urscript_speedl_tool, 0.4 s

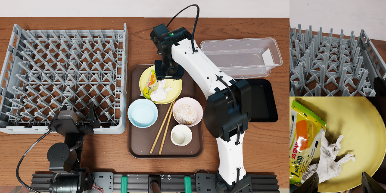R 87 710 327, 1 100 -2, 100 0 4, 46. L -224 628 183, -3 12 99, 99 -11 4, 92. Camera 793, 0 94 33, 100 0 0

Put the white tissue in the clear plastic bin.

speedl(in_tool([-0.002, -0.026, 0.047, 0.00, 0.01, 0.00]), a=5) # right
rq_move(127) # right
speedl(in_tool([0.000, 0.000, 0.000, 0.00, 0.00, 0.00]), a=5) # left
rq_move(0) # left
